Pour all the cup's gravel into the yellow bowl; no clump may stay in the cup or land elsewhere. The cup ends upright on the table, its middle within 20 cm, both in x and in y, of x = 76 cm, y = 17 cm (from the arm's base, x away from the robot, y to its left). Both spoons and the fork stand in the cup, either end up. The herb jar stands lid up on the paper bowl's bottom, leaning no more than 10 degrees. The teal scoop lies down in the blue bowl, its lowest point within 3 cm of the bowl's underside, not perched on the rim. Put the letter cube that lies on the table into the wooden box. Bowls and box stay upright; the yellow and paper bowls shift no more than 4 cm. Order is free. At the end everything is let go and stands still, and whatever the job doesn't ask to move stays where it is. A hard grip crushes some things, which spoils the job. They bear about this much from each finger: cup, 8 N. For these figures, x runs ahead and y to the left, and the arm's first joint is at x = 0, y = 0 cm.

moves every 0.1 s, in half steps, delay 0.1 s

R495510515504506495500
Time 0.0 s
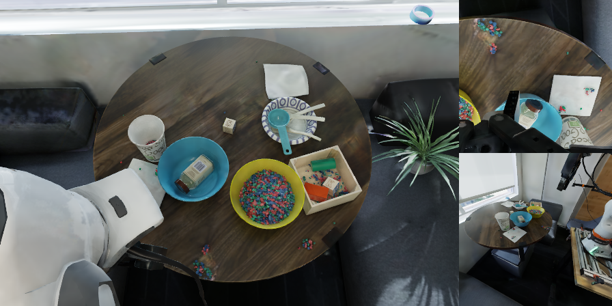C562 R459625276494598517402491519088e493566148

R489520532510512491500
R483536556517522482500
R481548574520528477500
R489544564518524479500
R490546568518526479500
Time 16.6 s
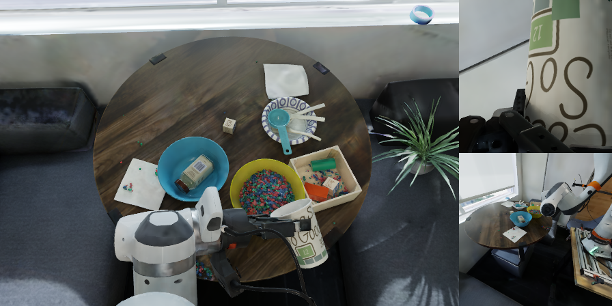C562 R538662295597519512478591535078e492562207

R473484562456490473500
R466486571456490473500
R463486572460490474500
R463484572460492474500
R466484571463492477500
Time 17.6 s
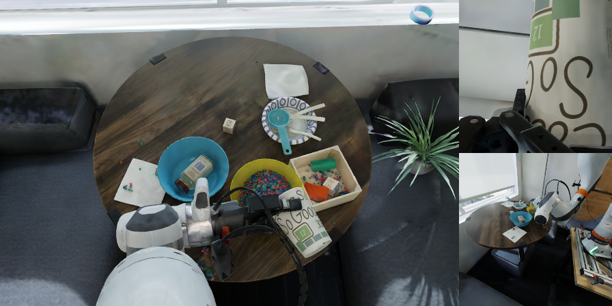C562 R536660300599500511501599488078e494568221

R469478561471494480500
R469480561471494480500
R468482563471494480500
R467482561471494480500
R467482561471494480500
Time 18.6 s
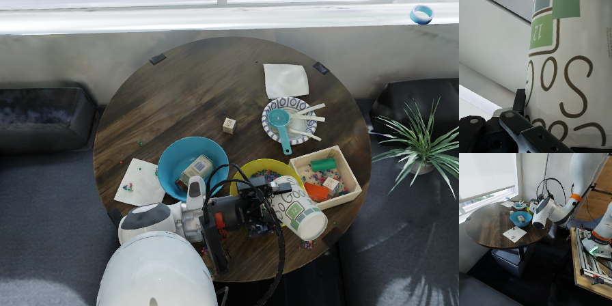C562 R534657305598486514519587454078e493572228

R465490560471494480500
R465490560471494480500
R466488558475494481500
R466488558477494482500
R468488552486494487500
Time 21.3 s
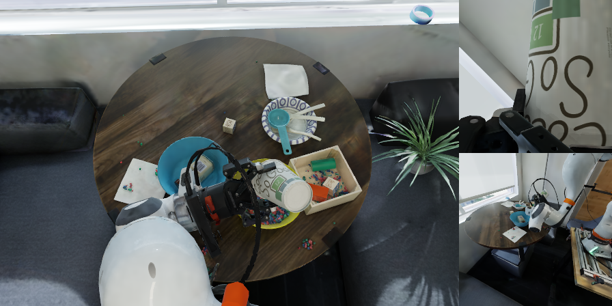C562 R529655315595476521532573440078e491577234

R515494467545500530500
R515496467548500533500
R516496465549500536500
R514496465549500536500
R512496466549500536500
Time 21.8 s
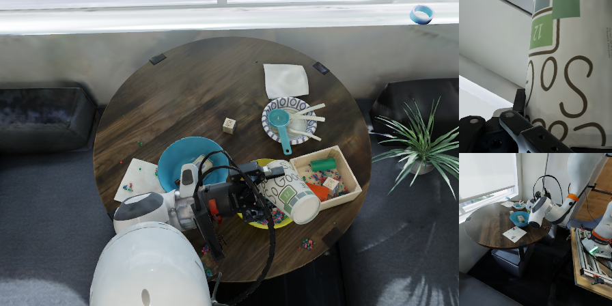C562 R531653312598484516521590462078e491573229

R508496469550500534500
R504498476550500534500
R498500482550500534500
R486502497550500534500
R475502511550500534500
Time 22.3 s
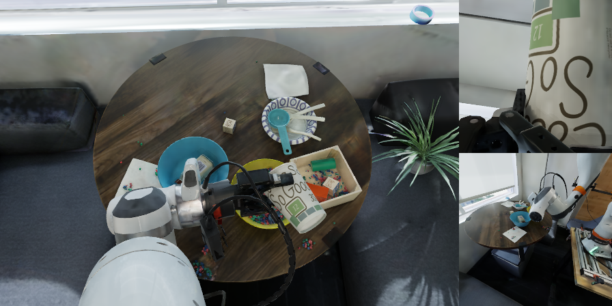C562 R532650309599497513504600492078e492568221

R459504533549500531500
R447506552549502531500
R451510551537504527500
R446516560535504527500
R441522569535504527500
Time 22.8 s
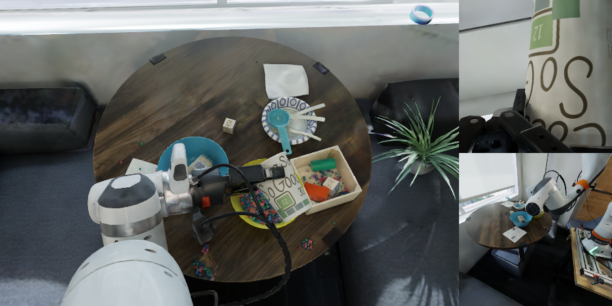C562 R526647315598507516490598519078e491567218

R444528566532506525500
R440530571533506526500
R436530576535506529500
R442530567532506525500
R438530572531506527500
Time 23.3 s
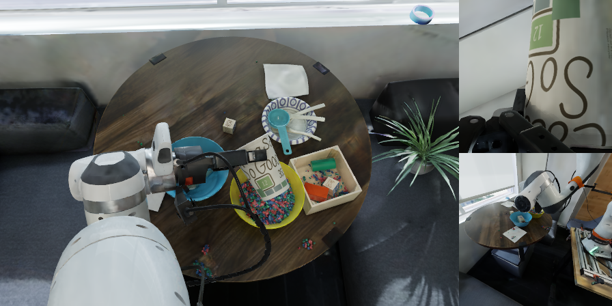C562 R517647326597514519480590539078e490570223

R435530575533506528500
R441530569529506527500
R438532572531506527500
R436534576535506529500
R442534567532506525500
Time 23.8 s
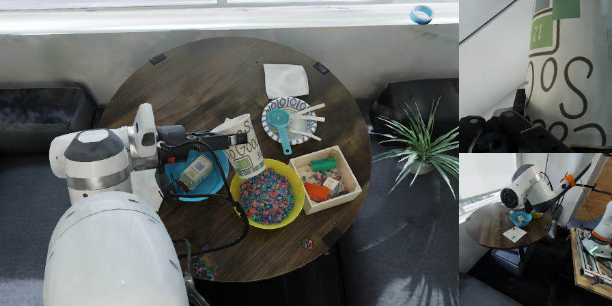C562 R506647339595521523469576558078e488574230

R440536572532506525500
R436536577533506526500
R442534571530506525500
R440534577532506525500
R438536583534504524500
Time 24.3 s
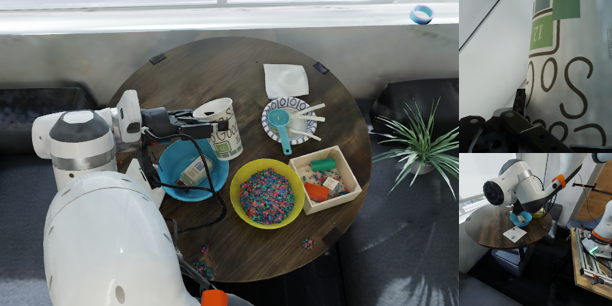C562 R497649349593527526462560571078e486579236

R445534576530504523500
R443534582533504522500
R441536586535504522500
R448534579532504519500
R445536583533504522500
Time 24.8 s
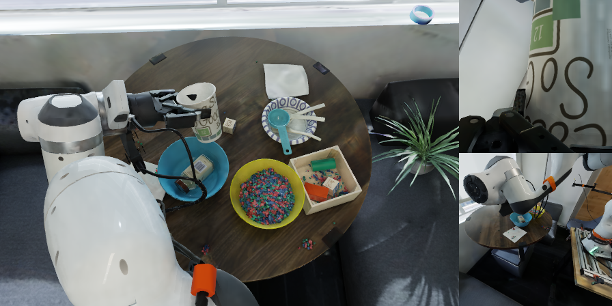C562 R486651362589532532457538582078e482587243

R441536586535504522500
R448534579533504520500
R447538581533504520500
R444544584535504520500
R453542575530504518500
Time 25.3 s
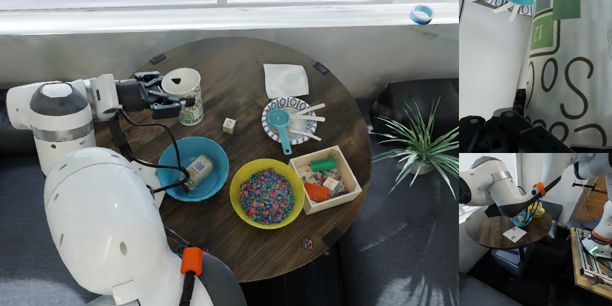C562 R477653372586535538454518587078e478595248

R458560568526504515500
R464574562523504514500
R475592549518502510500
R485598537512502508500
R494586525509502505500
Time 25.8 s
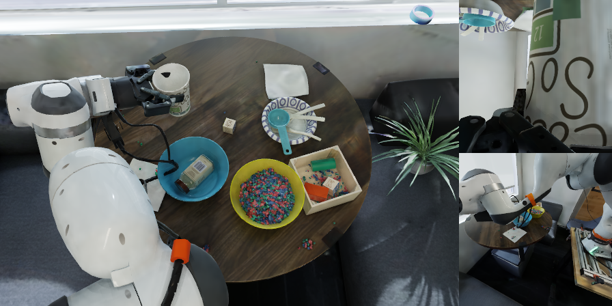C562 R470661381583536543454502589078e473606253

R498574518505502504500
R499562516
R499556515
R500550513
R500542513
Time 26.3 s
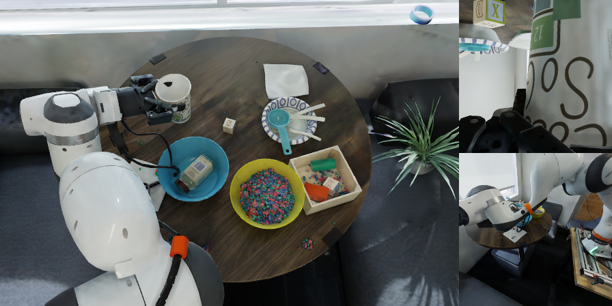C562 R469671382583536543454500589078e472612255

R501540511
R499538510
R499538510
R499538510
R501540511
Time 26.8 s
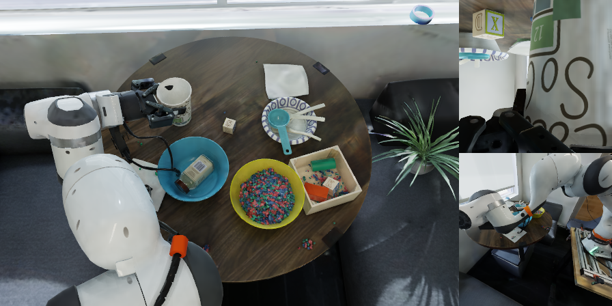C562 R469675382583536543454500589078e471614256

R501536511
R501530511
R501526511
R501522511
R501522509
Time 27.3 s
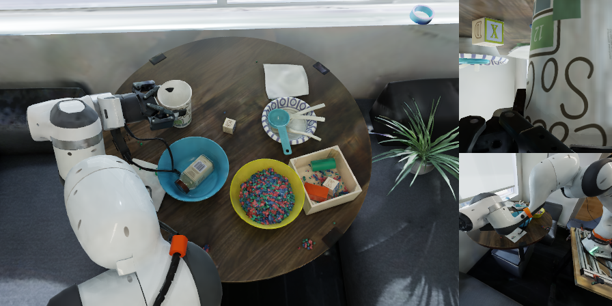C562 R469677383583536543454500589078e471616256

R500520506
R501516504
R499508502
hold
hold
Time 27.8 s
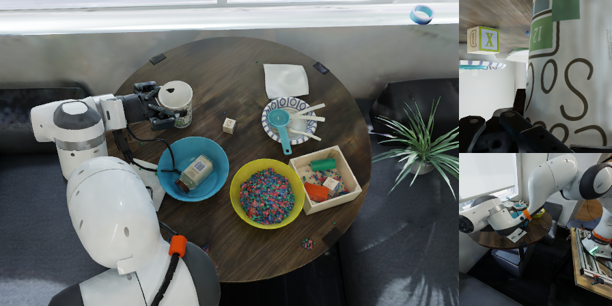C562 R469680384583536543454498589078e470618256

hold
hold
hold
R501498498499500502510
R501498498499500502510
R501498498500500500508
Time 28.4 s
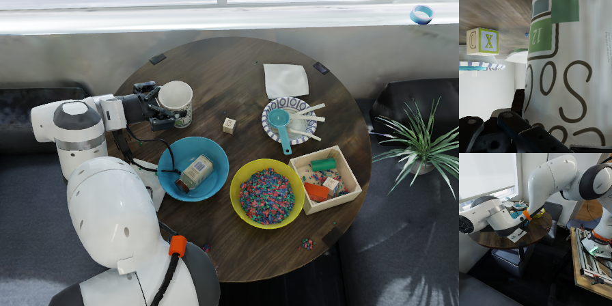C562 R469680384583536543454498589084e470618256

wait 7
R485496489
R468494481
R445490469
R430488457
R433474454
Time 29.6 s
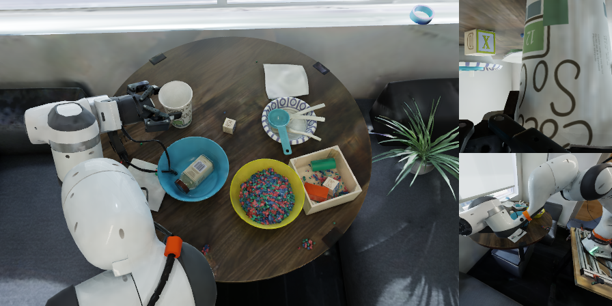C562 R463679383582536545453497588089e468617255

R443460455
R463432464
R480408472496506501500
R501404477490500505500
R513408479484496509500
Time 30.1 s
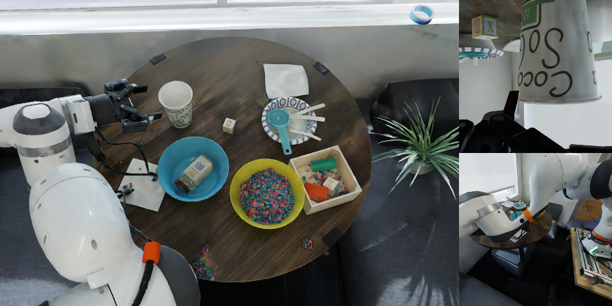C562 R455670378582535545453496588089e465613253

R530436479476488515500
R543462479471482518500
R555488481465474522500
R564502479462470525500
R566512474461468527500
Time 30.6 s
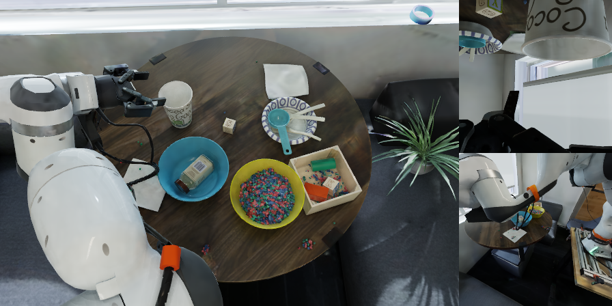C562 R461659378572552545446502584089e475599249

R565512471461468527500
R560514467462468525500
R555514468462466525500
R553516469462466525500
R552516471461466527500
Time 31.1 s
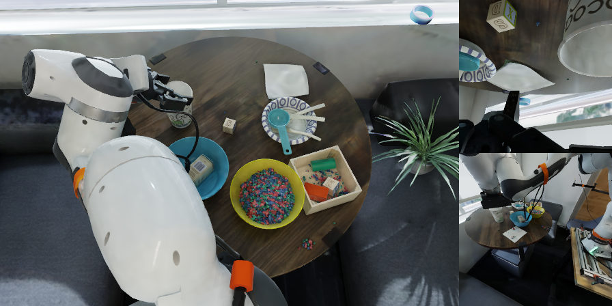C562 R473661377555572543433508574089e490588245

R551516475463466528500
R550516477463466528500
R549518481465466528500
R546518482465466528500
R546520484467466529500
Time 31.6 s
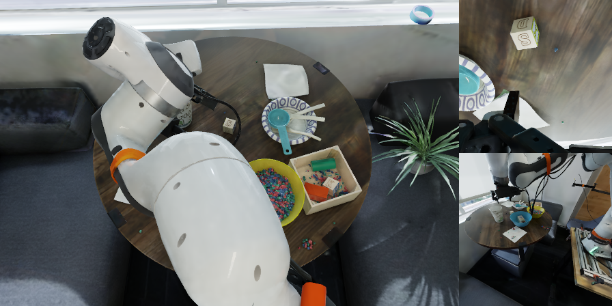C562 R486665374532590531418510557089e503585242

R542522489467466529500
R526518498475474523500
R520520505478478522500
R513520504478480520500
R512518502479482518500
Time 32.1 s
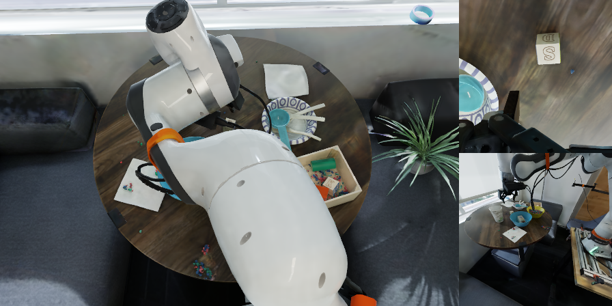C562 R494668371517596521410506544089e511586242

R513514504482484517500
R511510504485488514500
R509508505487488514500
R508508503487488513500
R508508503487488513500
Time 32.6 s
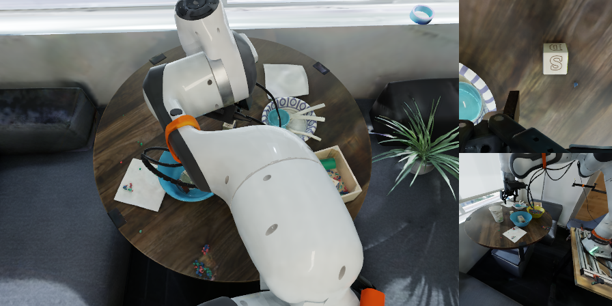C562 R497671371509599514407503537089e514590244

R510508501485490512500
R508506503488492511500
R503502503492494510500
R499500504495496509500
R497498501496496507500
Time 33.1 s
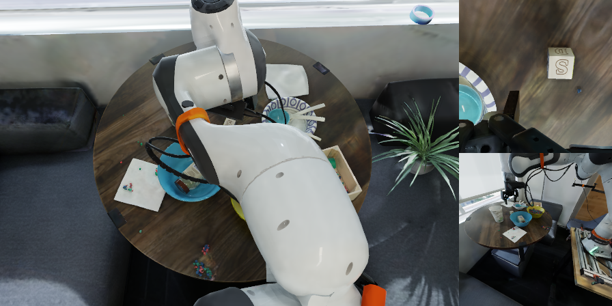C562 R499672371505599510406501534089e515593246

R497498501494496504500
R497498501494496504500
R497498501496498505500
hold
hold
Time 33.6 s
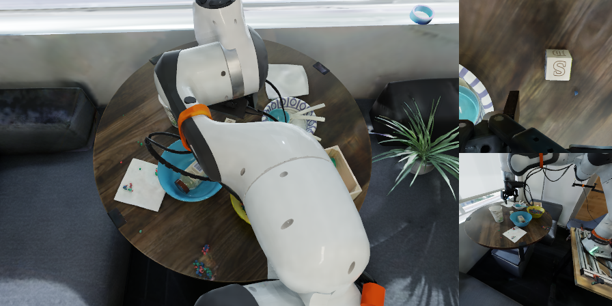C562 R499672371503600508405500532089e516595247

hold
hold
hold
hold
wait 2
R504514499501500498462
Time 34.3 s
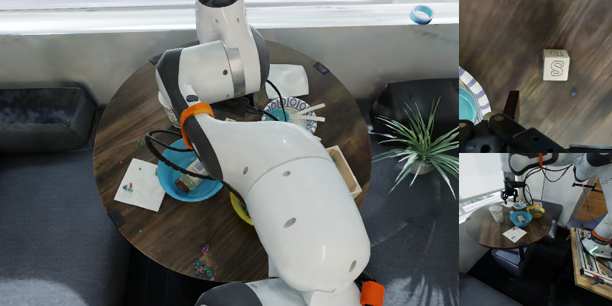C562 R499672372502600508405499532089e516596248

R506530500501502498462
R508556503501502498464
R509576505501504498474
R510568508503504497484
R509566511503504497493
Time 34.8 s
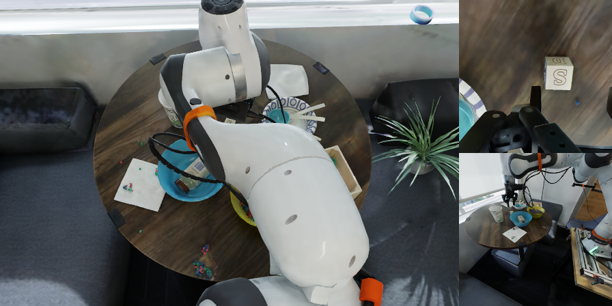C562 R499678371501600506405499533054e517597249

R507558511506504496500
R506550513506502494500
R504546512507502492500
R505542510507502492500
R505536510505502491500
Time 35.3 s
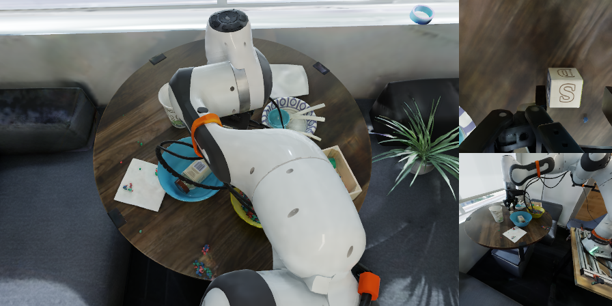C562 R499687371499600505406497533050e518601250

R505532510505502491500
R506528513507502492500
R506528513507502492500
R508528513507502492500
R507528511507502492500
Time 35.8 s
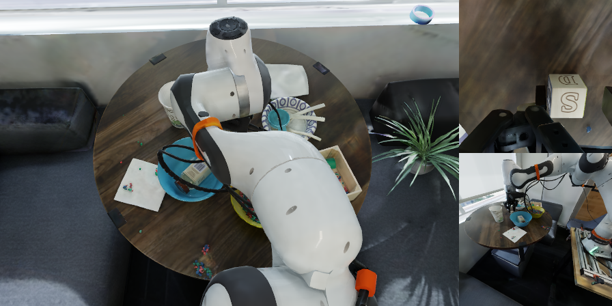C562 R499691372499600505406497533050e518602251

R507524511508502490500
R505518510508502490500
R505512510506502489500
R506510508505504491500
R506508508505504491500
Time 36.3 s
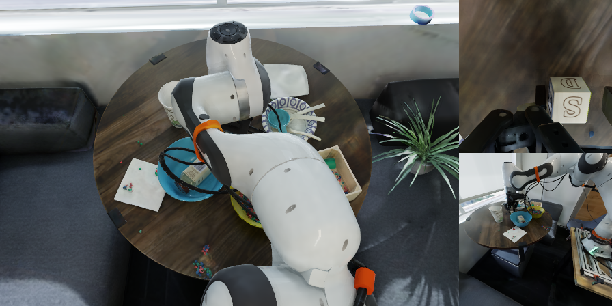C562 R499693372499600505406497533050e518603252

R504508508504502493500
R503504503504502495500
hold
R503498497
R504496495
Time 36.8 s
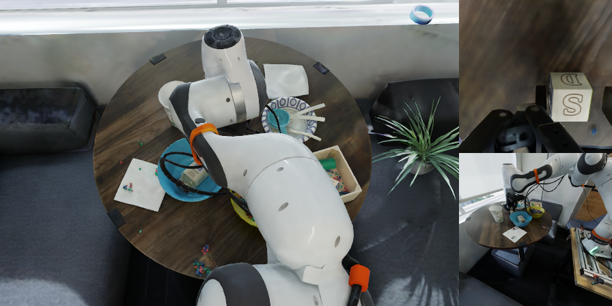C562 R500695374502600508406500534050e517604252

R504494495
R501494496
R501496496
R499498496
hold
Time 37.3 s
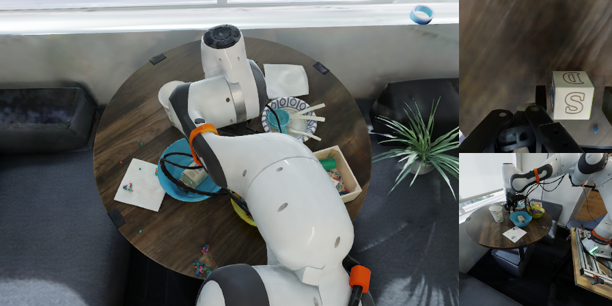C562 R500694373503600508406500534050e517603252

hold
hold
hold
hold
hold
